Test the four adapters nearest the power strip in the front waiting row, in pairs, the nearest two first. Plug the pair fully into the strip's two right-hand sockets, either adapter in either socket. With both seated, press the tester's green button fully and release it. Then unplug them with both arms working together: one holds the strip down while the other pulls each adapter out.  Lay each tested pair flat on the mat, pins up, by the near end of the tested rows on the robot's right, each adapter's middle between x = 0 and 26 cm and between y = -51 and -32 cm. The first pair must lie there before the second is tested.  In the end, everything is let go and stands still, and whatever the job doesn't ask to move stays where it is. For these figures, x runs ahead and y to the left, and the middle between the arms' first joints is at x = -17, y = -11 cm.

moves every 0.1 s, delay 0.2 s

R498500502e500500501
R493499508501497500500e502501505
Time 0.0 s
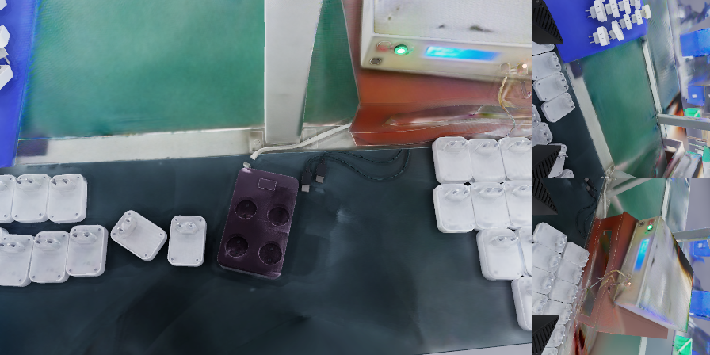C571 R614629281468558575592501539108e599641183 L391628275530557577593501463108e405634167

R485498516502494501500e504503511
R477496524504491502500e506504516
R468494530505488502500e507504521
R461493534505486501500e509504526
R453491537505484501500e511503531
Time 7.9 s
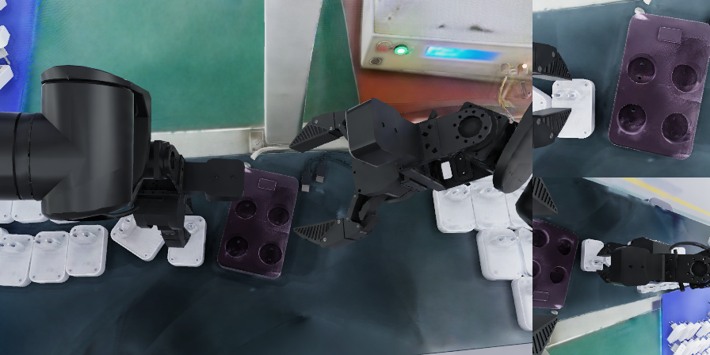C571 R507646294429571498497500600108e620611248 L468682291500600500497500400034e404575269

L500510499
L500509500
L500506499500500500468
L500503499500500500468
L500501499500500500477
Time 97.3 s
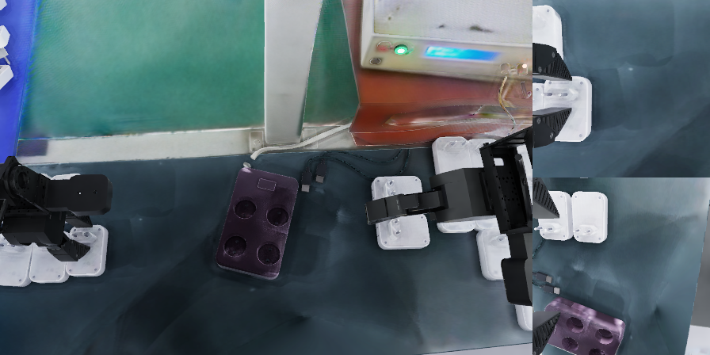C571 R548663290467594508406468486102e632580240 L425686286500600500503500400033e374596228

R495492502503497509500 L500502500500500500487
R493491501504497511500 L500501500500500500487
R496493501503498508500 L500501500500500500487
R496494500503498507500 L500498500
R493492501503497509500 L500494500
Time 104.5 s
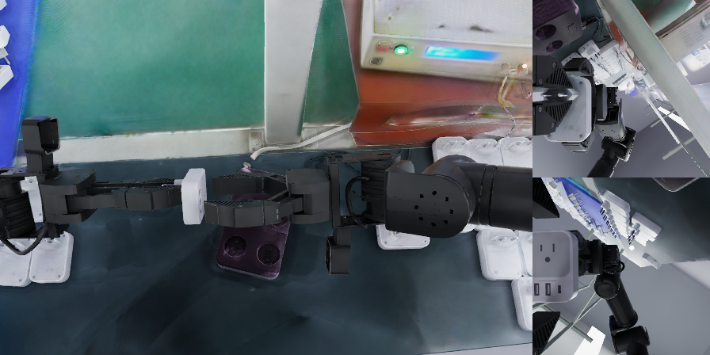C571 R476648293400501497501418443103e607603267 L473652296600500503502420441014e377607230

R499498499
R499498499
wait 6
R499499502501501500500
R499498504
R500498503501500501460
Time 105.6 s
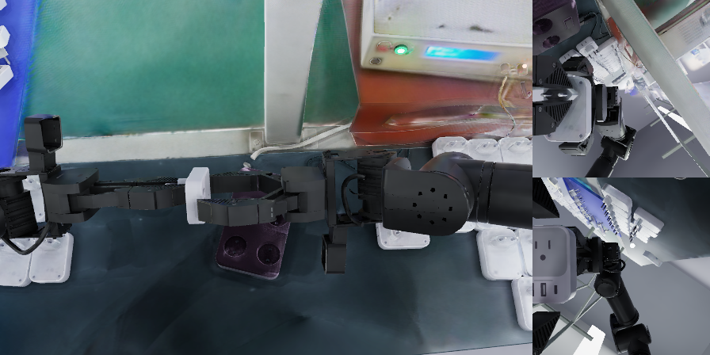C571 R474646293400500496502418443103e607603267 L475650295600500503502419441014e377606230

R500500501500500501460
R500501500500500500460
R500501500500500500460
R500500500500500500460
R500500500500500500460
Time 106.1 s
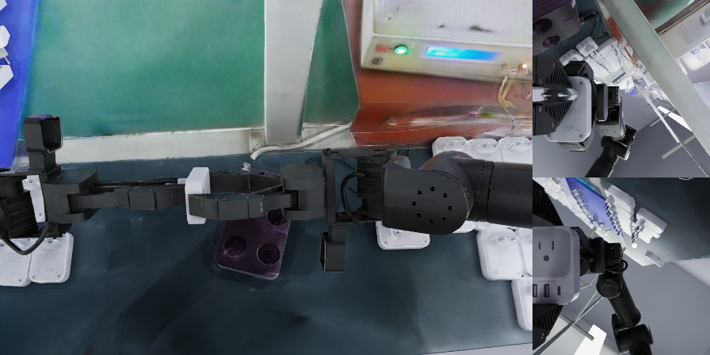C571 R474645294400500497502418442082e607603267 L475650295600500503502419441014e377606230

R500500500500500500460
L499500500500500500527
L499500500500500500527
L499500500500500500523
L499501500500500500510
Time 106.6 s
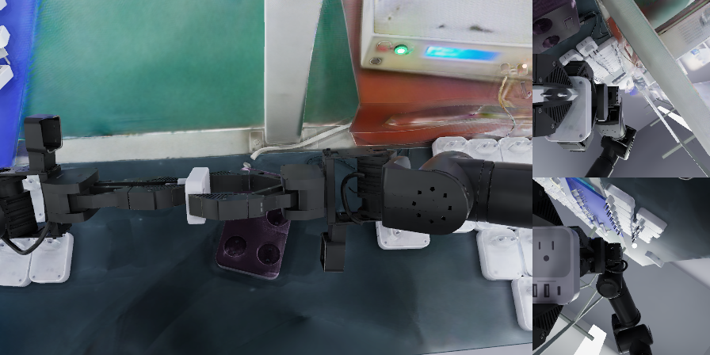C571 R474645294400500497502418442082e607603267 L475650295600500503502419441024e377606230

R506501500 L493501500
R512501500 L488501500
R513503501499502497490 L485502500500500502500
R509503501498503495490 L485503498501501503500
R508501500497502495490 L486503498501501503500
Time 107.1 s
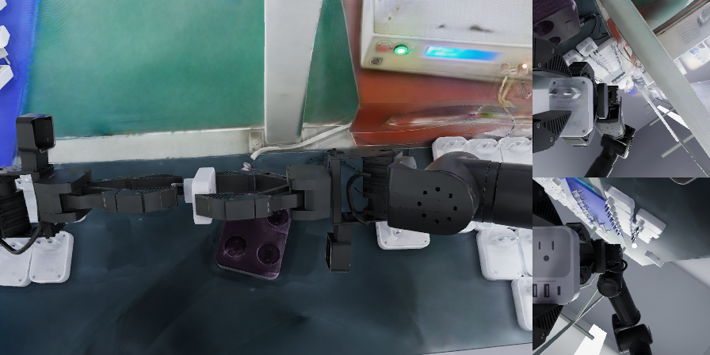C571 R476645294400500497502418442082e608602267 L472649295600499503501420440040e377606229

R507502500497503494490 L487504498502502505500
R507503502497504493490 L486505498503504507500
R506502500496503493490 L485503499503504507500
R506502501497503493490 L486502499504503507500
R506502501497503493490 L486503498504503507500
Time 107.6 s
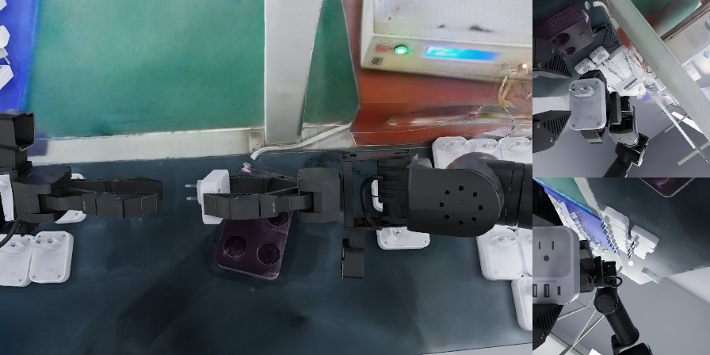C571 R480648294401512503488416447082e613598264 L464651294600509498506422438040e375603228

R507503501497503493490 L487503497503504507500
R507502501497503493490 L487503498504504507500
R506502500497503494490 L487503499504503507500
R505502500497503494490 L486503498503503507500
R506503500496504493490 L486503497503503507500
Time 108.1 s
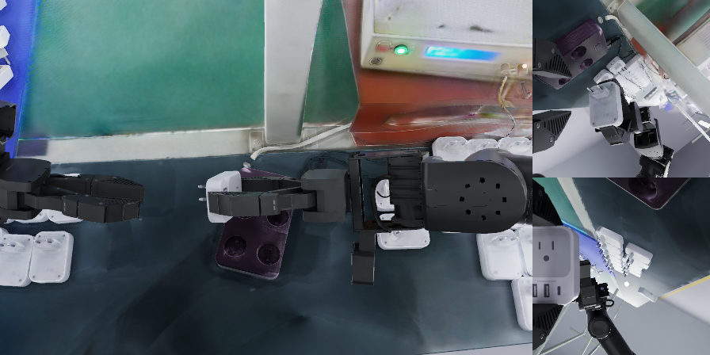C571 R483650295404526507474416453082e616594262 L457653292597522493512427432040e374599226

R506502501497504493490 L487503498504503507500
R506502501497503494490 L487503498504504506500
R506502501497503494490 L487502498503504506500
R506502501497503493490 L486503498503503507500
R506502500497503493490 L486503498504503507500
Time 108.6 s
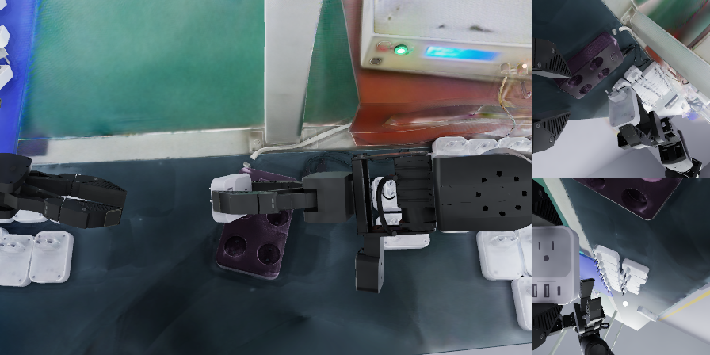C571 R485652295408537511462417459082e618592261 L451655291594534489516433428040e373597225

R505501501497503494490 L488503497504504506500
R505502501497503494490 L488503497503504507500
R506502501497503493490 L487503498503503507500
R506502501497503493490 L486502498504503507500
R505501501497503493490 L487503497504504507500
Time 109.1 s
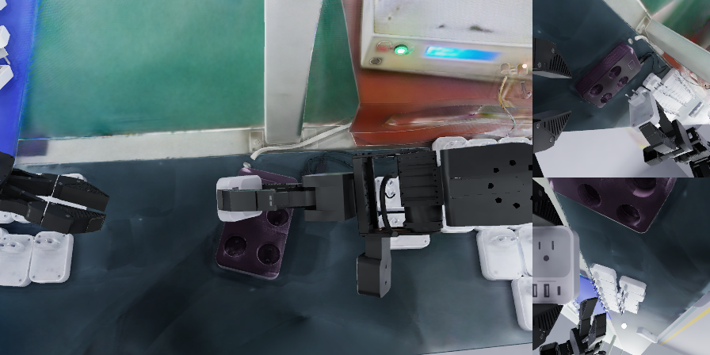C571 R488655295414550514449421466082e618589260 L444657289587546486519439423040e372595224

R505501501497503493490 L488503497504504506500
R504501501497503494490 L487503497503504506500
R504502500497503494490 L486503498503504507500
R504502500497503494490 L488502498504503507500
R504501501497503493490 L488502497504503507500
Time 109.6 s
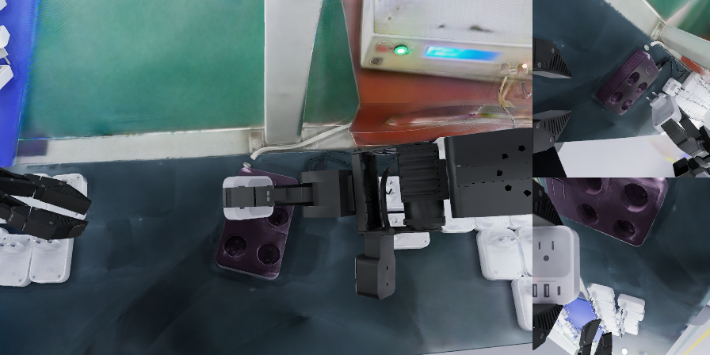C571 R492657296424563515436428475082e618587261 L436659288579559483521448417040e372592221

R505501502497503493490 L486504497503504507500
R504501501498503494490 L487503498503504507500
R504502501498503494490 L487503498504503506500
R504502500497503493490 L487503497504503506500
R504502501497503493490 L487503497503504507500
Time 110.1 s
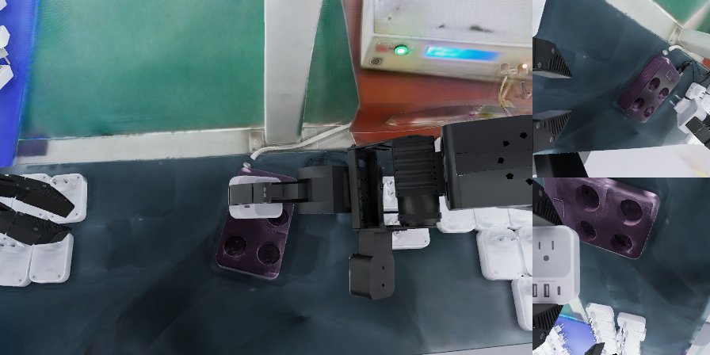C571 R495659296434573516425436483082e617585263 L429661287569570483523456413040e371591219

R503501501497503494490 L488503497503504507500
R504502501497503494490 L488503498504503507500
R504503501497503493490 L487503497504504507500
R504503502497504492490 L487503497504504507500
R504503502497504493490 L487504497504504507500
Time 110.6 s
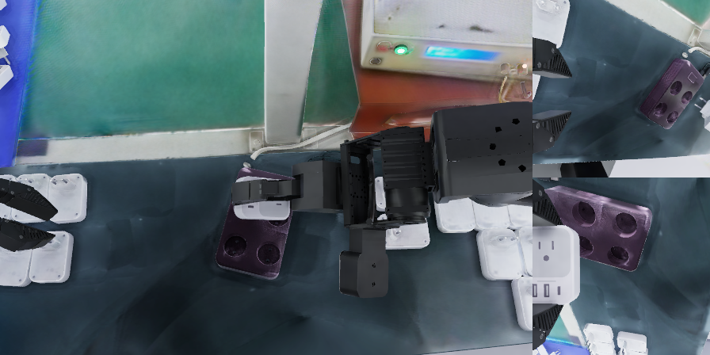C571 R498662296445582515417445491082e614583265 L422663285558579483522464409040e371589217

R503502501497503494490 L489503498503504506500
R503504501497503493490 L491503498503504506500
R503505503497503493490 L491505498504504508500
R502504502497503494490 L493504498503503506500
R503505502497504493490 L495504499503504506500
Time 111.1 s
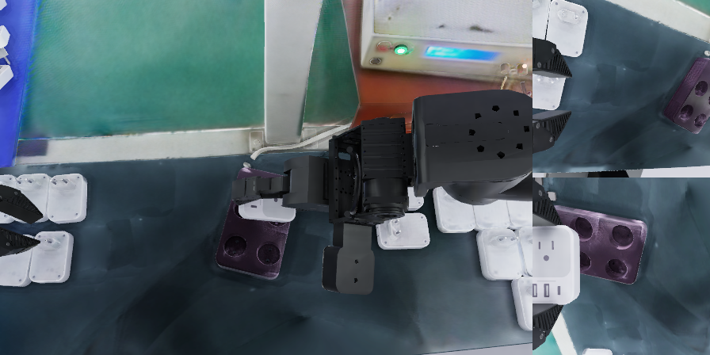C571 R500664296458590513410457499082e610581269 L415665284546587485520473406040e370588214

R502505502497504492490 L494506499504504508500
R502505502497504492490 L496506499505504508500
R501504502498502495490 L497504499503503506500
R500504501497503494490 L499504498503504506500
R501505501496504492490 L498505499504504508500
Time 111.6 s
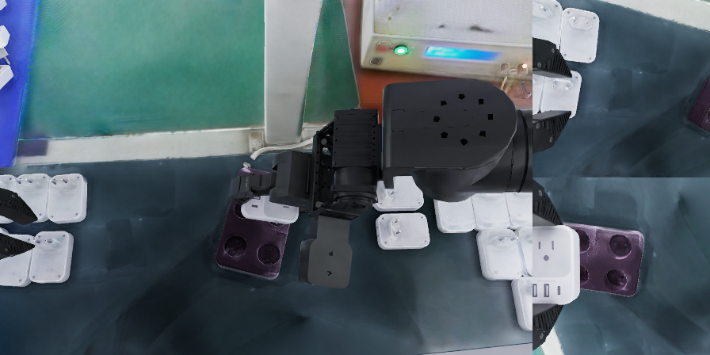C571 R502667297471595510405470507082e604580274 L412668283533593488517482403040e370587213

R499504501497503492490 L499506499504504508500
R500503502498503494490 L500504498502503505500
R500502501497503494490 L500505498502504506500
R500503501496504493490 L499506498503504508500
R499502502497504493490 L502505497503504507500
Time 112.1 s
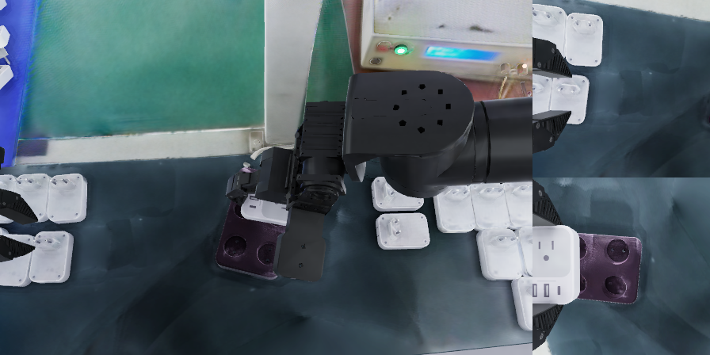C571 R503670297484599506402483514082e596580278 L410670284521598492513489401040e370587212

R499502501498503494490 L502504497502504505500
R499502501499502496490 L502505498502503504500
R499502501499501498490 L501505498501502504500
R500502501499501498490 L501505497501502503500
R501502500499501498490 L502504497501502503500
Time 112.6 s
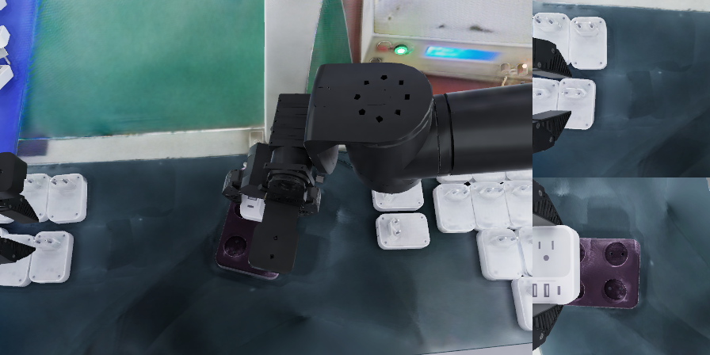C571 R502671297494600503402494519082e590579281 L410672284509600497508496400040e370587213

R501503500499501498490 L500504498501502503500
R501503500499501498490 L501504498501502503500
R500503500499501498490 L501505498501502503500
R500503500498501498490 L502505497501502503500
R501504500498502498490 L501505498501501503500
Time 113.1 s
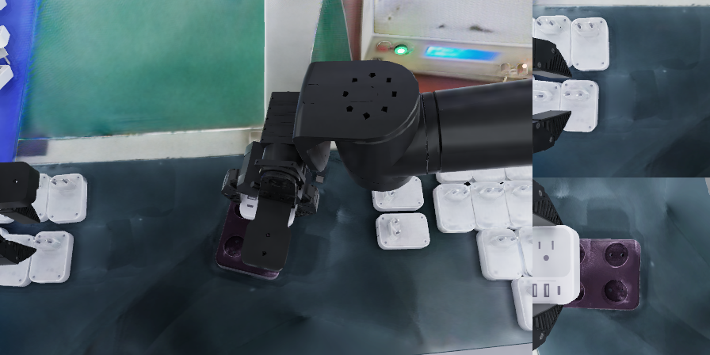C571 R503672297497600501402497521082e588579282 L410673284504600499505499400040e370588213

R501503500 L502503498
R501502500 L502503498
R501502500 L501504498
R501503500 L500505498
R500503500 L500504498
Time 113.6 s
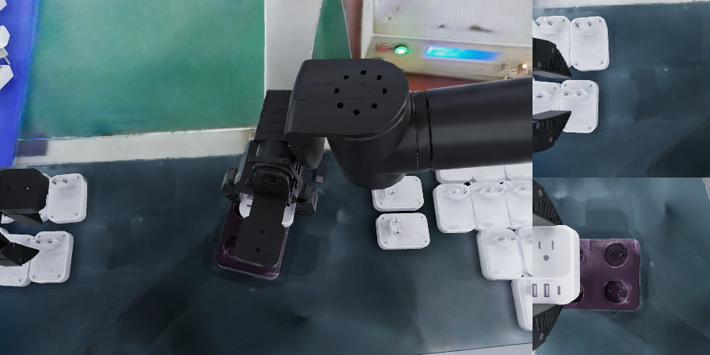C571 R503673297499600500403500522082e586580282 L410674284500600501504501400040e370588214

L500502499
hold
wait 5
R500504500 L500505500500501500492
R499508500 L500510500500501500492
R499510500 L500511500500500500494
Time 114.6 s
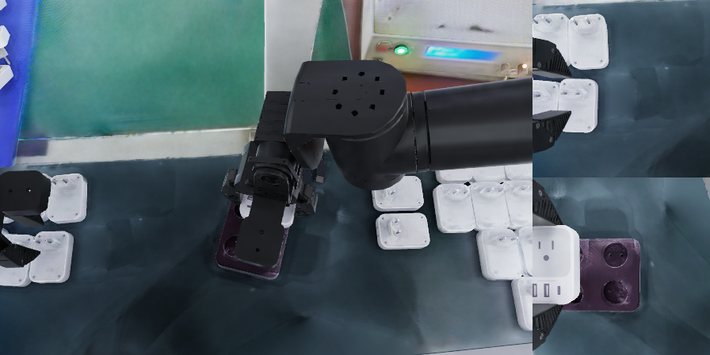C571 R503674297500600500403500523082e586580282 L410675283500600500503500400040e370588214

R499510500 L499510500
R499509500 L499509500
R499508500500501500490 L499508500
R500504500 L500505501
R500504499 L500504501
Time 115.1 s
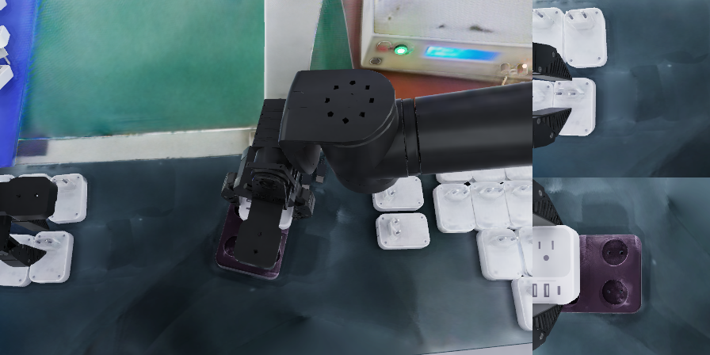C571 R502679297500600500403500523082e584583283 L410680283500600500503500400033e370589215

R500505500 L500505500
R500506499 L500506500
R500505500 L500505500
R500504500 L500505500
R500504500 L500504500
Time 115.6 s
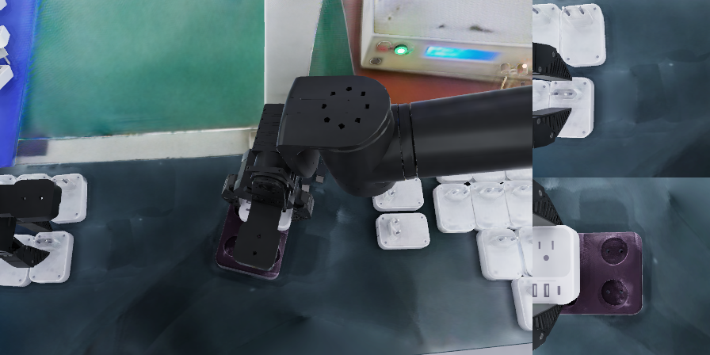C571 R502681297500600500403500524082e584584283 L410682283500600500503500400033e371590215

R500503499 L500504500
R500503499 L500503501
R500503499 L500503501
R500503499 L500503501
R500503499 L500503500
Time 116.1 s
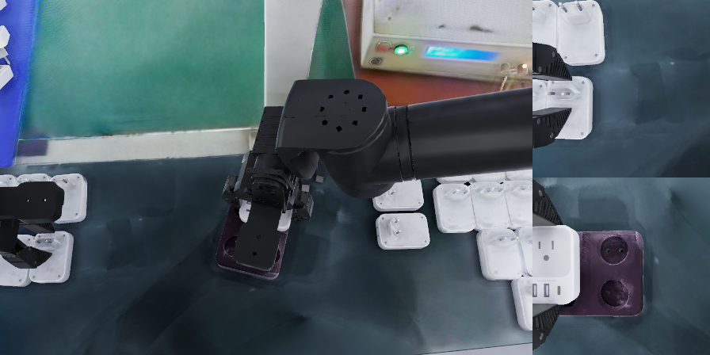C571 R502683298500600500403500524082e583585283 L410684283500600500503500400033e371591216

R500503499 L500502500
R500502499 L500502500
R500502500 L500503501
R500503500 L500503501
R500504499 L500502500
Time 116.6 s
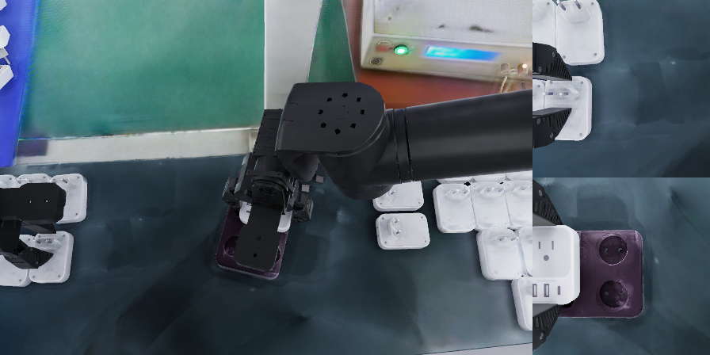C571 R502684297500600500403500524082e583585283 L410685283500600500503500400033e371591216

R501503499 L500501500
R501503499 L500502500
R500503500 L500502501
L500503500
R500501500
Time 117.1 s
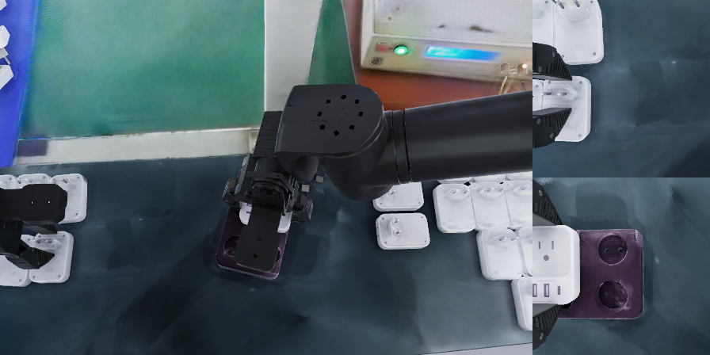C571 R502685297499600500403499524082e583586283 L410687283500600500503500400033e371591217

hold
hold
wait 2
R500500500500500500521 L500500501500500500467
R500500500500500500521 L500500501500500500467
R500500500500500500519 L500500500500500500477
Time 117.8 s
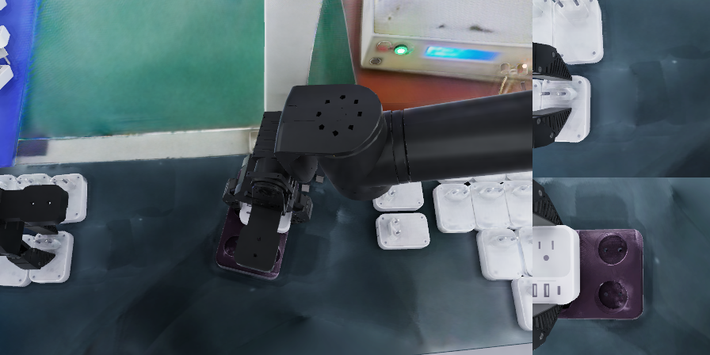C571 R502686297500600500403500524082e583586283 L410687283500600500503500400028e371591217

R500499499500500500511 L500500500500500500487
R500493499 L500500500500500500487
R500488499 L500500500500500500487
R500485501501499502500 L500494500
R500486501501499503500 L500488500
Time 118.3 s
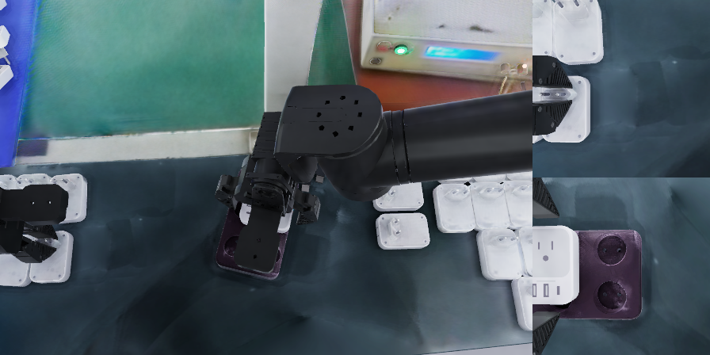C571 R502684297500600500403500523103e583585283 L410687284500600500503500400014e371591217

R501488501502499504500 L500484502
R500489501503498505500 L500483503
R501491500503496507500 L500483502
R501491500503496508500 L500483502
R502492501503497507500 L500484502
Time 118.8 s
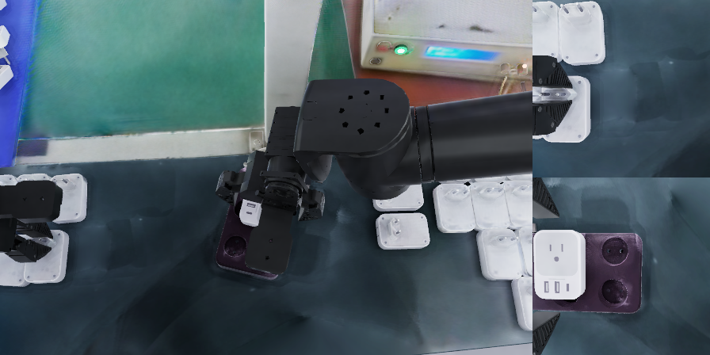C571 R502679297494600502402494521103e588583282 L410683283500600500503500400014e371590216

R501492500503497507500 L500484502499499498490
R501492500504497507500 L500483502498498495490
R501492500504497507500 L499483503498497495490
R501493499503497506500 L498484503498497496490
R500493499503497506500 L503485503498496494490
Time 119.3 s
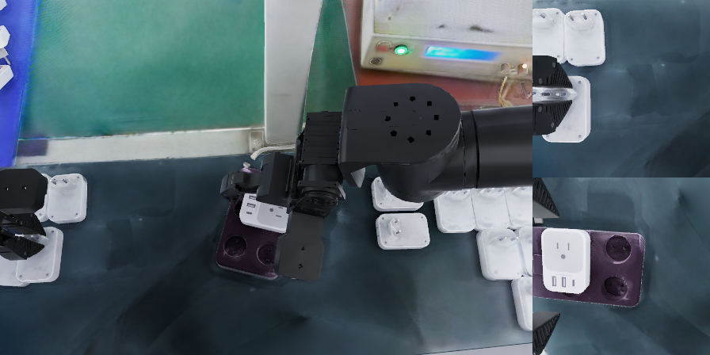C571 R501675298479597508403478513103e597582277 L411675283505600497504497400014e370588214

R499493499503497507500 L505486504497495492490
R499493499503497507500 L508489505497496492490
R499493499503497507500 L510491506497496493490
R497494498503496507500 L513493505497496492490
R497495498503496507500 L513495505496495492490
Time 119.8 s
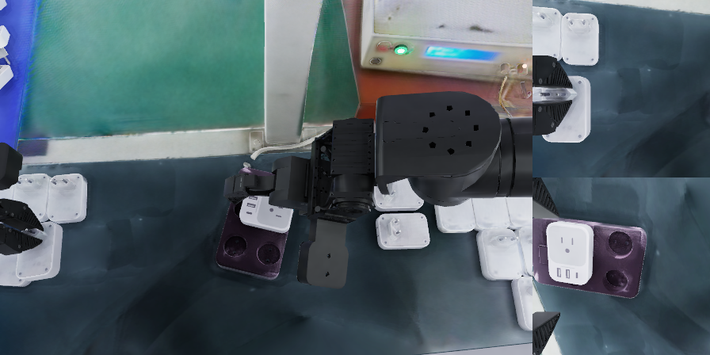C571 R500672298466593512407465506103e604583273 L414669283518598492510490401014e370587214

R497495498503497507500 L513496505496495492490
R498495498503497507500 L513496505497496493490
R497496497503497507500 L512496505497496493490
R496496498503497507500 L514495505497496492490
R496496497503496507500 L513495505497496492490
